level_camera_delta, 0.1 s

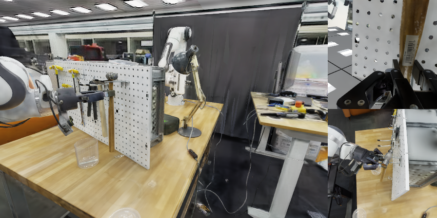R -196 127 593, 85 -6 52, -51 11 85, 24. Camera 433, 1 29 96, 100 -3 0

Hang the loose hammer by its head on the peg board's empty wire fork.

R498503499500500501526
